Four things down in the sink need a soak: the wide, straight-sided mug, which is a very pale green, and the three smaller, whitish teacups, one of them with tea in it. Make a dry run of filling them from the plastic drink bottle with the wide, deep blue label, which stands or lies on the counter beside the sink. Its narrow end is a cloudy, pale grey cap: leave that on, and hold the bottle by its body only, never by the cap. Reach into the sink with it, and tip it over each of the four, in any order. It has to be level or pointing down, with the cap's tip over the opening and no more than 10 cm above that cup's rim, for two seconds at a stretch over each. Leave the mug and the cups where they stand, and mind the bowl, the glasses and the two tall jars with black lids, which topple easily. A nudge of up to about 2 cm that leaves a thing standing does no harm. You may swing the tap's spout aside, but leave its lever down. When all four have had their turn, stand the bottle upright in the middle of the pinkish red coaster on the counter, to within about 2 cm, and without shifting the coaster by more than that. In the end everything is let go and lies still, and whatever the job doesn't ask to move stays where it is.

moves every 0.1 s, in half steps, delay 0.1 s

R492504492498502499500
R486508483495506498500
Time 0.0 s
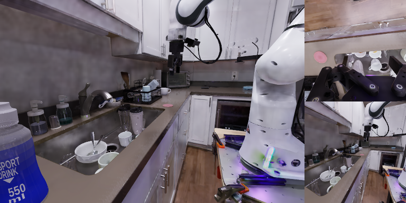C513 R530508430499599515449513415088e620419343

R469518462490514493500
R452526441484520491500
R453524444485520489500
R446524443483522488500
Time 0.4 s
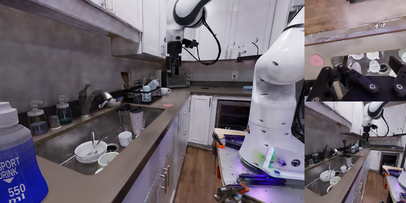C513 R526511423502599511445510417088e617418345

R443522442482524487500
R443522442479526488500
R438522438477526488500
R437524435475528487500
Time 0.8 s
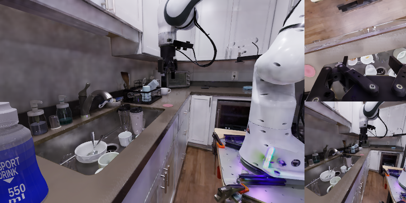C513 R519516414507600502436506423088e610416349

R438524438478526486500
R436524437478526486500
R433526433475526487500
R436524437475524487500
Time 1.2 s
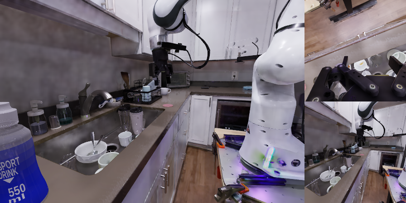C513 R511521404511599490428501431088e602415353

R437524435474524489500
R435524434473526488500
R439522436474524489500
R437522435474524489500
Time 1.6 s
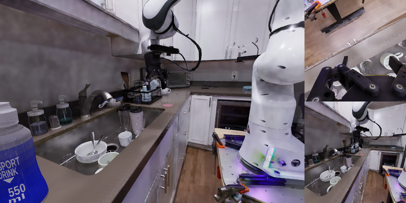C513 R502526394513597477421496439088e593416357

R434522431473524488500
R439520436474522489500
R435522434473522488500
R433522433470522489500
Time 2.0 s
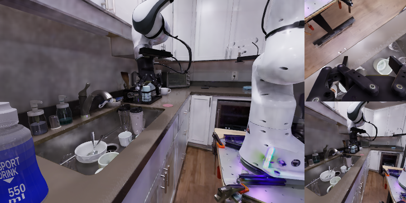C513 R495530385513593465415492448088e584417361

R438518438472522490500
R436520437470522489500
R433520433468522488500
R440516438470520489500
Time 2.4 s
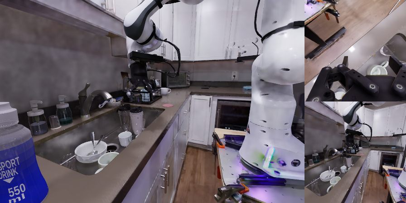C513 R486534375511586451410488459088e576420364

R436518437469520491500
R433518433467522490500
R439512440469518491500
R438514438467518490500
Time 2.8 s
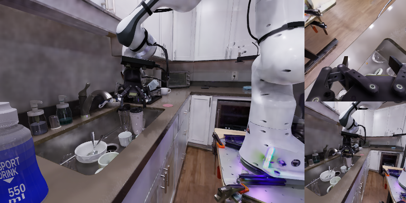C513 R479539366508578438406485469088e568423368

R433514433465520489500
R440510443469518491500
R437512439467518490500
R434512436463520490500
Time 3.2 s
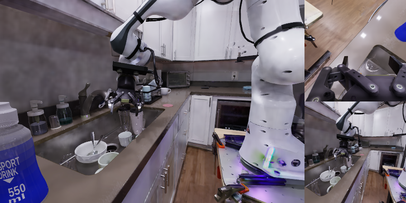C513 R471542357504568427403484480088e560427370

R441506445468518493500
R437508444465518491500
R433508440463518490500
R441502450466516492500
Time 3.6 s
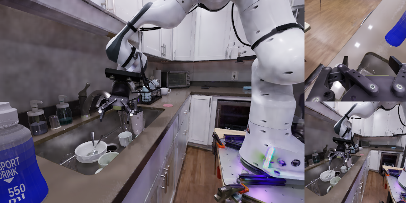C513 R464545348498556417402484491088e554432373

R438504448465516491500
R433504444460518491500
R442498457466516492500
R437500455462516492500
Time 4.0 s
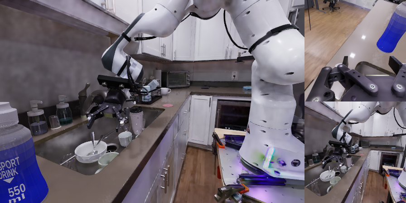C513 R456547339492543410401486502088e547438375

R430498450458518492500
R440494463464516493500
R436496463462516492500
R434494466462514492500
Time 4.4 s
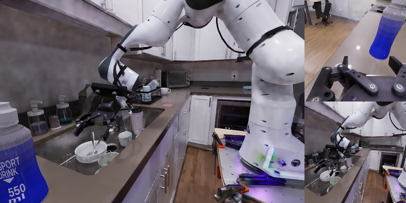C513 R449549332486530406401489511088e542445378

R437490470464514493500
R439492475466512494500
R442490483468510494500
R447488487472508494500
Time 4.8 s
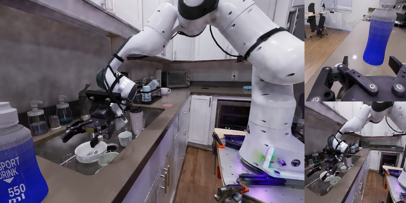C513 R442550327480517403402493519088e537451380

R452486494474506495500
R459484495478506495500
R464484497480504496500
R466484498480504496500
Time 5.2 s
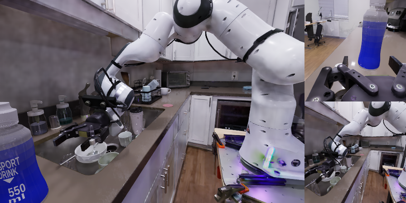C513 R438551325478509403403496522088e534457382

R468484499482504496500
R467484501482504496500
R471484502483504495500
R477484503486502496500
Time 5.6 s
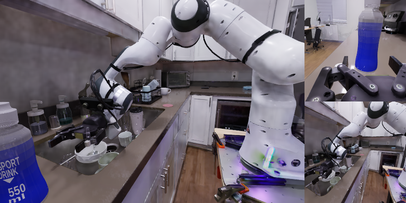C513 R435550324476505403403497524088e533459382

R482484505488502497500
R487484505490502498500
R487482505490502498500
R489482506490502498500
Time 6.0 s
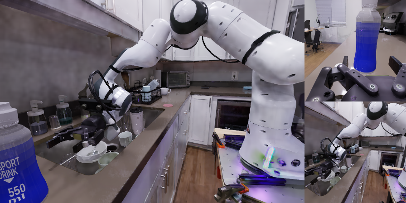C513 R434550324476503403403498524088e532461383

R490486507493500497500
R494492504
R497498501
hold
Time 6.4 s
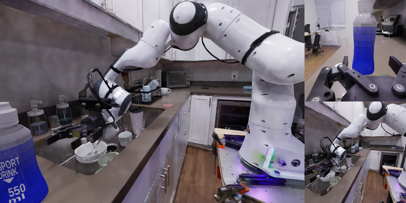C513 R432548325475500403403500525088e532462384

hold
hold
hold
hold
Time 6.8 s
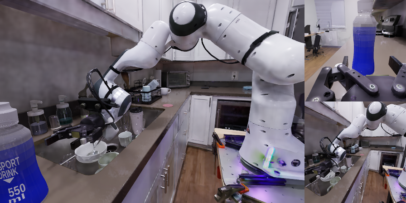C513 R432548324475500403403500525088e532462383

hold
R499500488
R496502479
R488504453
R481510430
R472514415
R471518413
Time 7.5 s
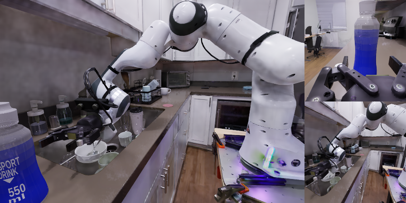C513 R431547317477498403403501523088e531463382

R472518429
R475516443504504500500
R477514459504504500500
R480514467504504500500
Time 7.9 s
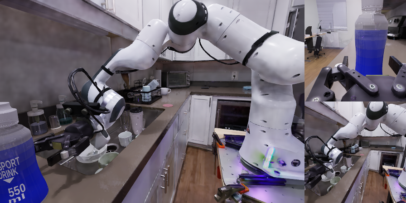C513 R429548307478498403403501522088e529464378

R480514471504504500500
R482514472504504500500
R485514476504504500500
R485514476506504501500
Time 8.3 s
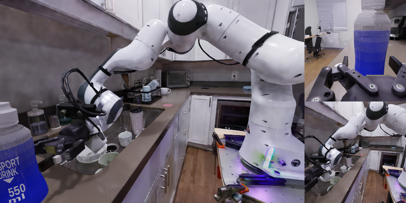C513 R428548303478498403403501522088e528465377

R486514476506504501500
R485512476506504501500
R487512481504504500500
R487514485504504500500
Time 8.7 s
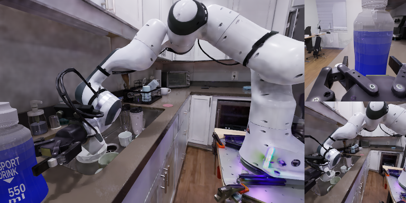C513 R427548301478498403403501522088e527465376

R489514491504504500500
R490514493504504500500
R490514493504504500500
R490512493506504501500
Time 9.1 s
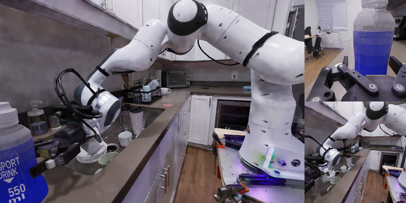C513 R427548300477498403403501523088e527466375

R492510492504504500500
R496508494
R499504497
hold
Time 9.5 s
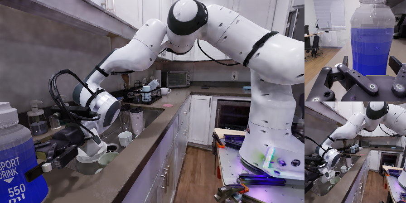C513 R426550299476500403403501524088e527466374

R503500503
R503500503
R503500503501500503460
R503500503501500503460
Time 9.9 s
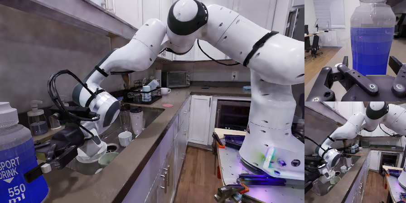C513 R425550299475500403403501525085e527466374

R503500503502500501460
R503500503500500500460
R503500503500500500460
R504500502500500500460
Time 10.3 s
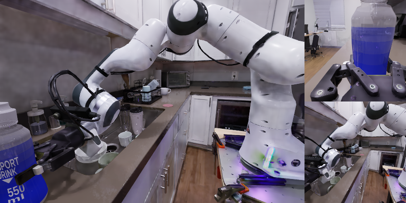C513 R425550299475500403403500525063e527466374

R504500502500500500460
R504500502500500500460
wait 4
R502484501
R503468499
R507436514506498496490
R512408527513496490490
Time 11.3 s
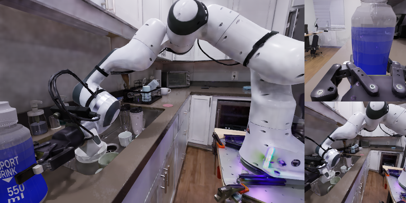C513 R425548300475500403403499525063e528463374

R522412554526494481490
R532432575536492472490
R532458560533492475490
R537480565535494474490
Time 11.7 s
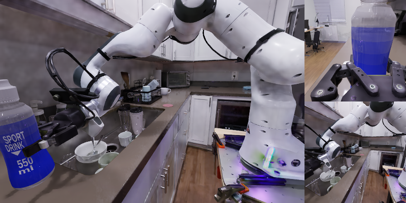C513 R426538309478513403403503523063e533454374

R539500565537494470490
R532508547531494474490
R530508555534496473490
R532510560539496471490
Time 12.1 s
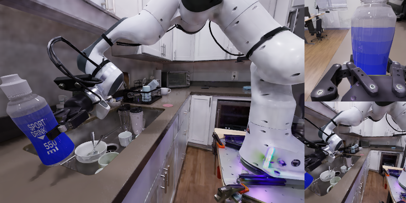C513 R430538319482529406403509522063e538447373

R536512573547496468490
R535510579549496467490
R534508581551498468490
R532510582553498469490
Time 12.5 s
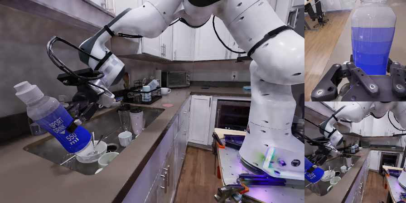C513 R435541332490551415404518522063e541442371

R532514582552500471490
R530516581554500471490
R525518581553502473490
R523518580553502473490
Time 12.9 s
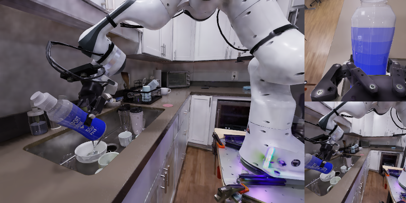C513 R441545346499572430407524526063e544439369

R522518580555502474490
R521518581554502476490
R518518582555502479490
R516518582555504479490
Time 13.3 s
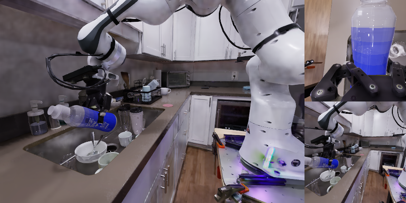C513 R446549359509587451410528533063e545437366

R516520582555504480490
R516520582556504481490
R516522583556504483490
R516522583557502484490
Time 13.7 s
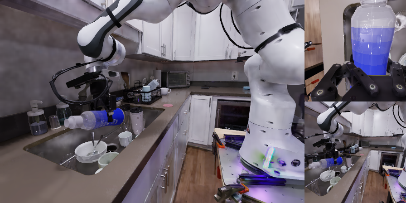C513 R451552373518595475413527540063e545437363

R516528583557502484490
R516534582557502486490
R516540582558502487490
R518544582558502488490
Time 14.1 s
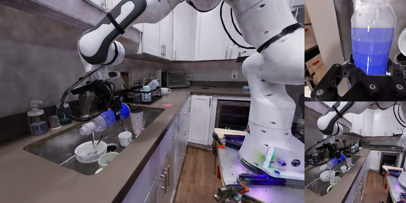C513 R457556386527596500415523548063e543438360

R516544582557500490490
R513542574553500493490
R507534558544500495490
R503528547537500496490
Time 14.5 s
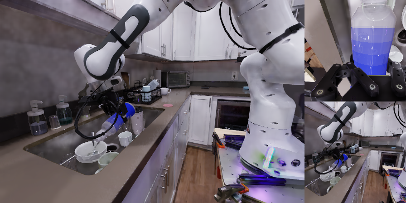C513 R462562398533591524417516553063e541440356

R497522540531498499490
R495518537529498500490
R493516530524498500490
R492514523522498501490
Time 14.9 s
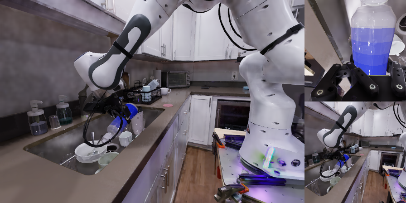C513 R464564404535587534417512555063e539442354

R488512517520496500490
R486512516519496502490
R487512514517496501490
R486512516517496501490
